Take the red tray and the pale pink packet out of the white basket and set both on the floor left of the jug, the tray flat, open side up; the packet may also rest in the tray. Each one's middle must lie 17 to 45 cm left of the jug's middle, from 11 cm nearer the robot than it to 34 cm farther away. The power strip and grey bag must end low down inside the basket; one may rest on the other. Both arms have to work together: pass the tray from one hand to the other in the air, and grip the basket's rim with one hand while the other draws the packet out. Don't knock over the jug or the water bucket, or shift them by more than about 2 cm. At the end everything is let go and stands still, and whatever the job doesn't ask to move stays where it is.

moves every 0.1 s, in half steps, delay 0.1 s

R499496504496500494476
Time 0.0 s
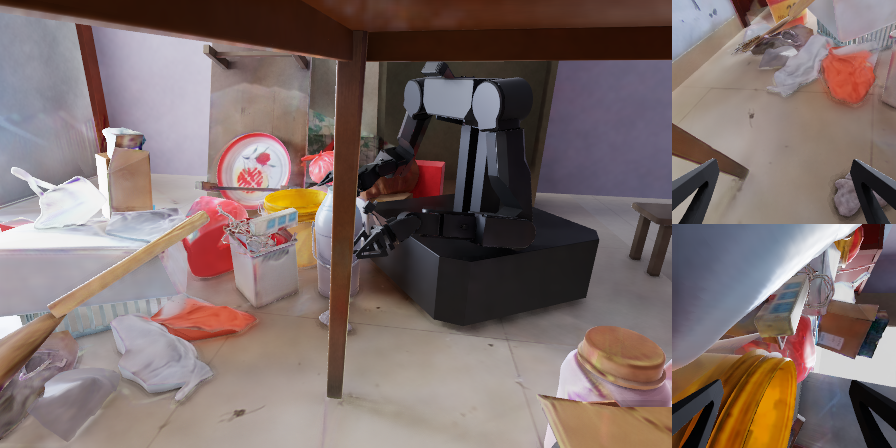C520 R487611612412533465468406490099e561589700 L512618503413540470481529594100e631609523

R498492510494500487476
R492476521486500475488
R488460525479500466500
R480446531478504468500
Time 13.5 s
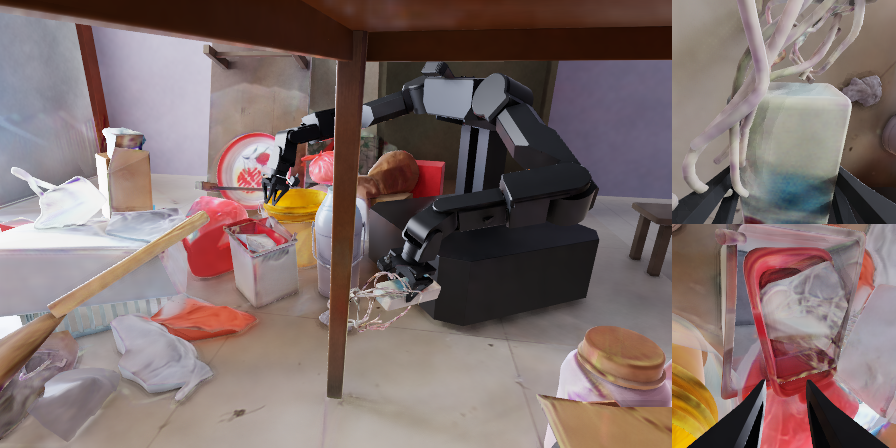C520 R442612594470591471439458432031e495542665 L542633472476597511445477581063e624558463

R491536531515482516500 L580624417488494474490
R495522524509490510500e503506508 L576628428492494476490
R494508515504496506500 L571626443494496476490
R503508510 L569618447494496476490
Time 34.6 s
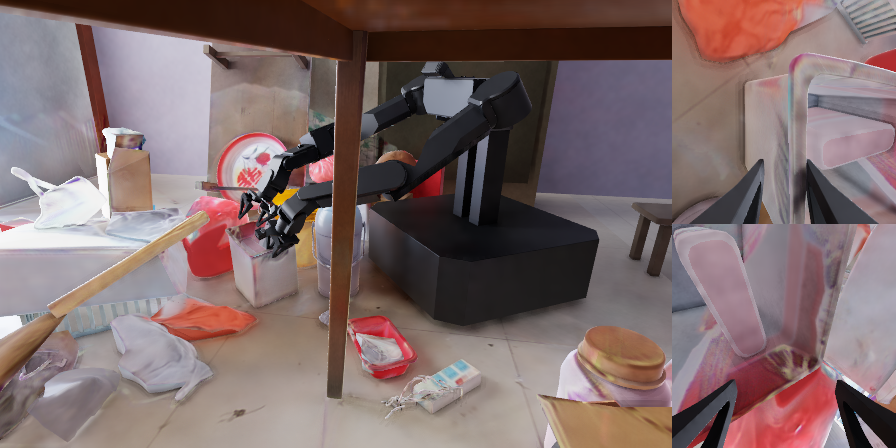C520 R424624585444581484438446444077e495554646 L449639553453586519439453564030e540570529

L497498501500500500492
L500500500500500500492
L500498500500500500492
L500500500500500500492
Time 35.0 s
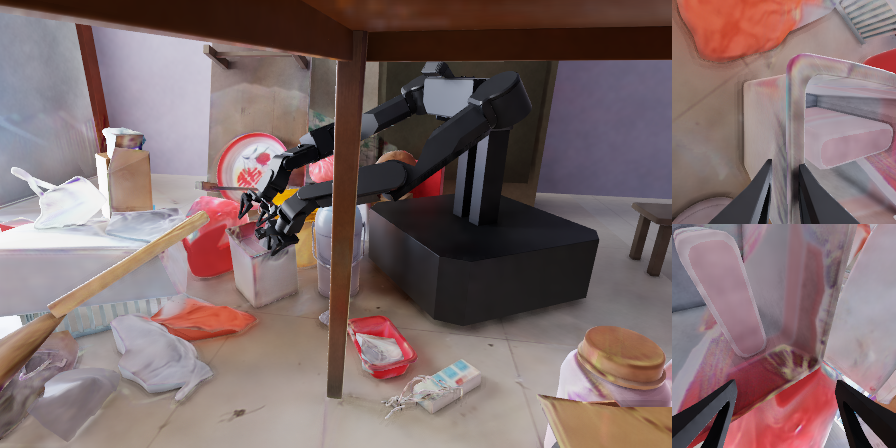C520 R424624585444581484438446444077e495554646 L448639553453586519439452564017e540570529

L500500500500500500494
L503502499500498500495
L501502498500498500495
L503504499500500500495
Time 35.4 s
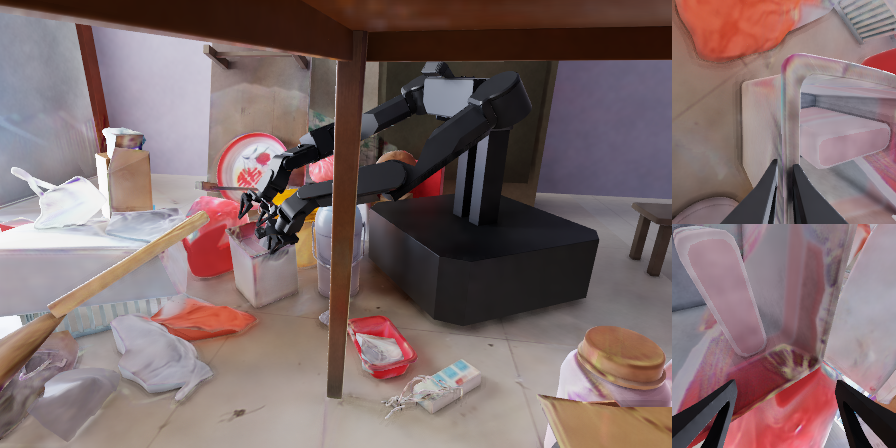C520 R424624585444581484438446444077e495554646 L448639553453586519439452563011e540570529

L503504499500500500495
L503502499500500500506
hold
hold
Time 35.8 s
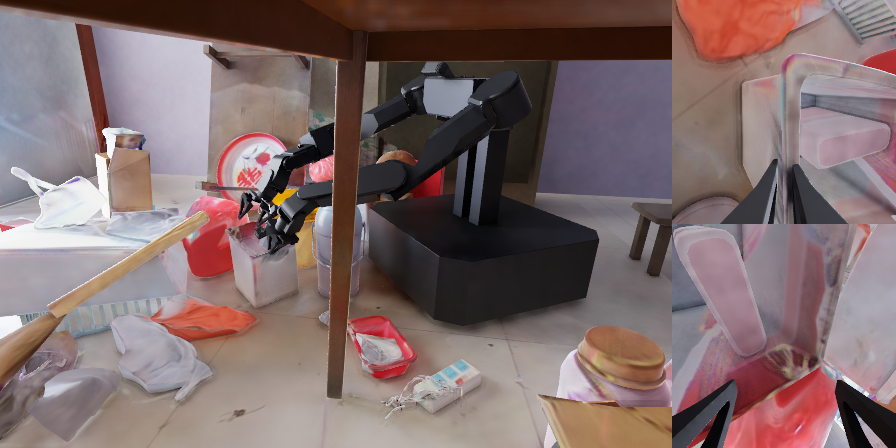C520 R424624585444581484438446444077e495554646 L448639553453586519439452563010e540570529

hold
R502510501498498499500
R504522500
R509548504497496497500
R516572502495494492500
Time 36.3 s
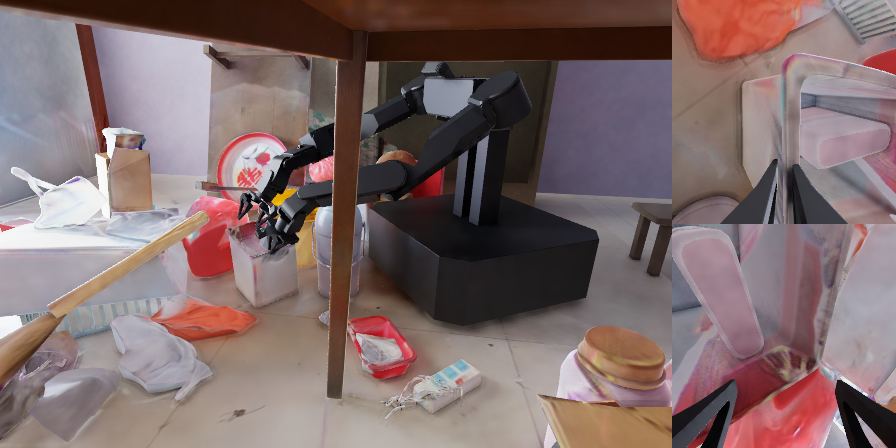C520 R424626584444580481439444444077e496555645 L448639553453586519439452563010e540570529

R516580508498498493500
R508572512
R504564506
R499558502
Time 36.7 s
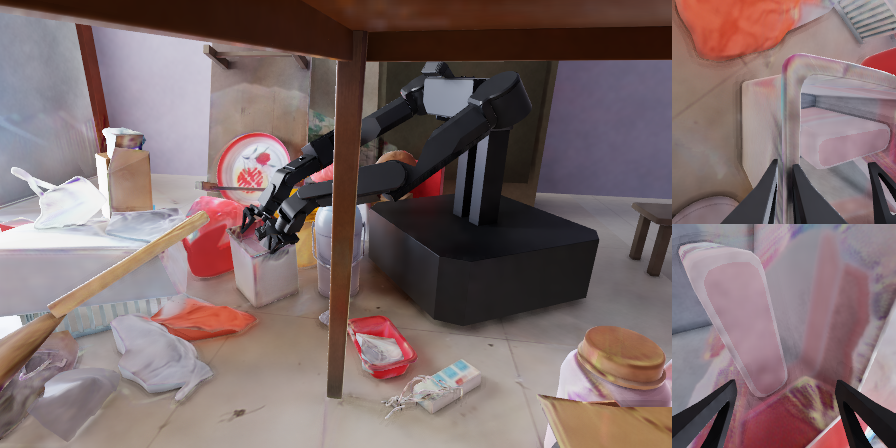C520 R426638584446581477439444444077e497559641 L449639553453586519439452563010e540570529

R499558502
R501560509
R503552516
R503544520506504496500
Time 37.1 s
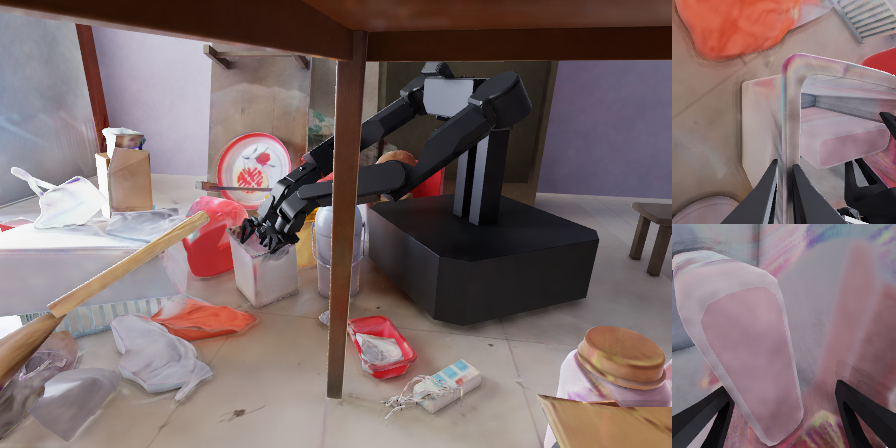C520 R425648582446581477440444444077e499562631 L449639554453586519439452563010e541571529

R501526515
R498510510
R498502506
R498500506
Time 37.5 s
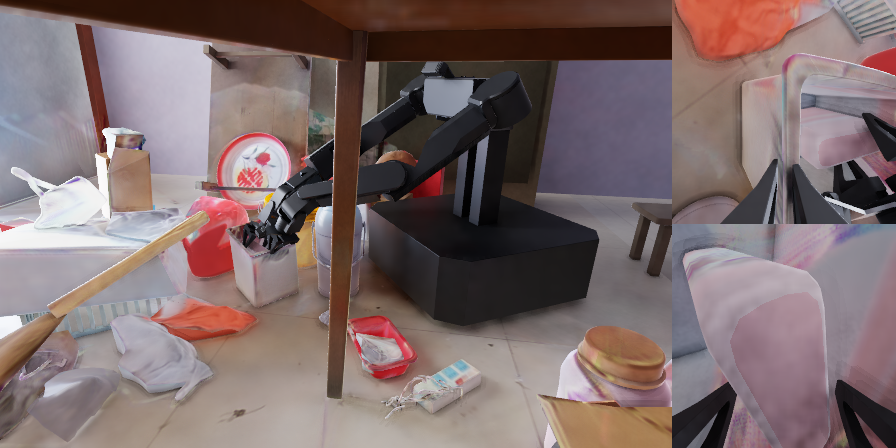C520 R426652584447582479438446443077e500563626 L449639554452586520439452563010e541571529

R499500502499498502460
R499500502499498502460
R499500502500500500460
R504504506501500498479
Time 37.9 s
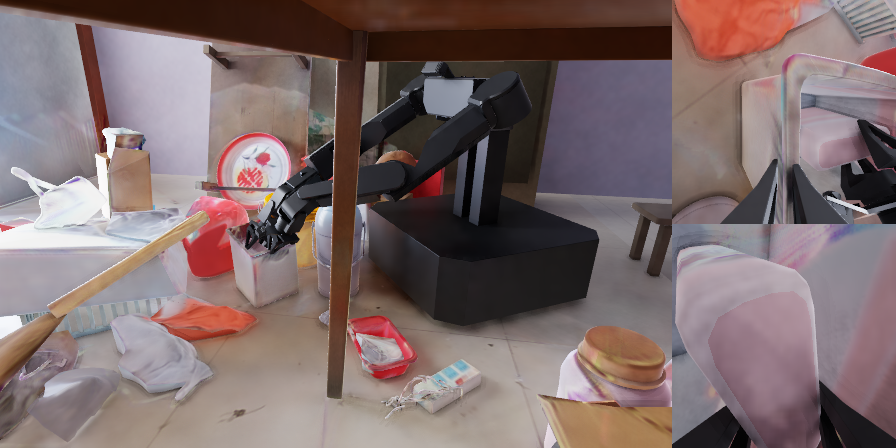C520 R425652583446582478439445443042e500563626 L449639554452586520439452563010e541571529

R503504503501500498482
R502504505500500500482
R502504505500500500482
R502488505
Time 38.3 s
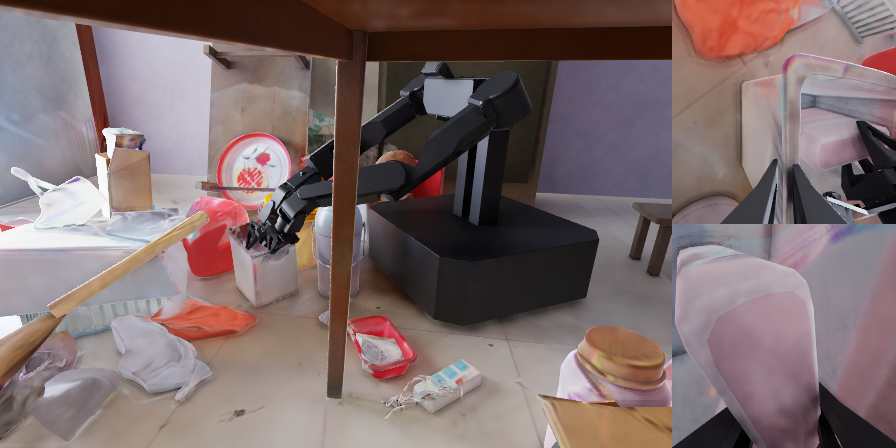C520 R425652583447582478439445443041e500563627 L449639554452586520439452563010e541571529

R501474503
R497458497
R492446488
R486452482492500503490 L501504496
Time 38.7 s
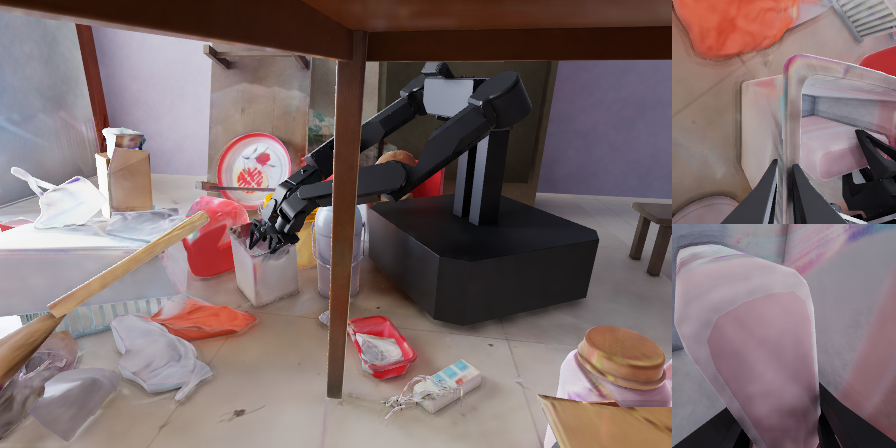C520 R428651587449584482437449441041e499563633 L449639554452586520440452563010e541571529

R482462480493500506490 L501504498
R482468478493500506490 L501504496
R482468478494498504490 L501504496
R482470480494500504490
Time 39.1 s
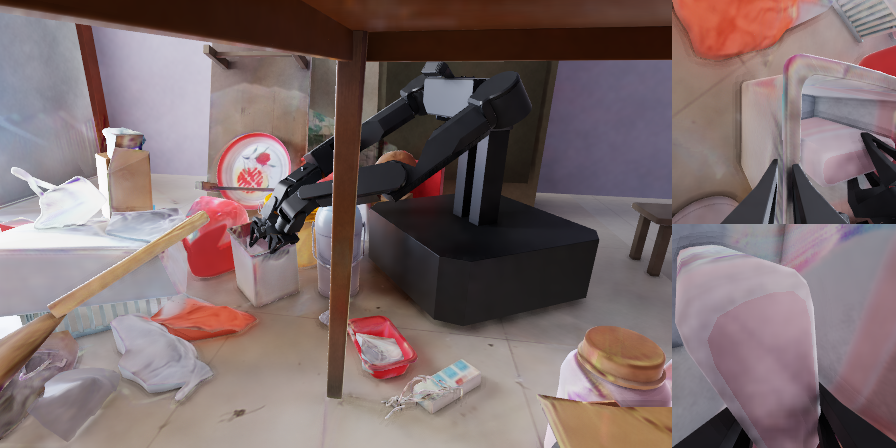C520 R428649587449584481437449441041e499562636 L449639554452586520440452564010e541571529

R480470484496500505490
R484474485496500505490
R492486488
R498494493
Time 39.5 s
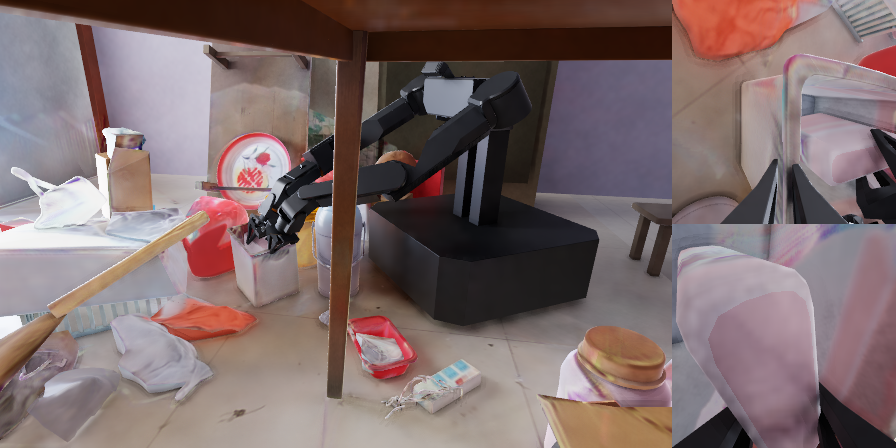C520 R426646585448583480438447442041e498561635 L448639554452585520440451564010e541571529

R500498496
R500498496
R500498496
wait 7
R499488502
R499474502
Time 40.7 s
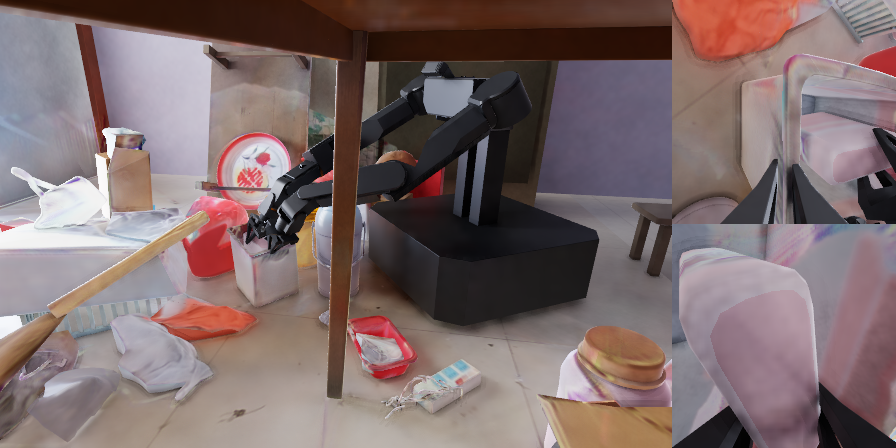C520 R426645585447582479438446442041e498561636 L448639554452585520440452564010e541571529

R498436499
R494408504
R490382503
R494374493497496503490
